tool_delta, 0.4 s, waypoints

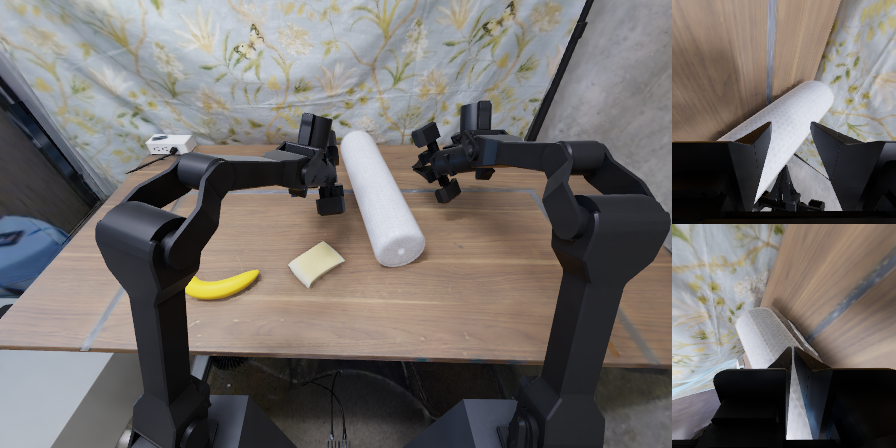R 201 427 611, -43 60 68, 43 79 -43, 3. L -4 419 574, 32 59 74, -12 -75 65, 45. Camera 542, -1 72 69, 100 2 0

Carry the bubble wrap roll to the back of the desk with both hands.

R474536539500500500501 L491457544500500501499
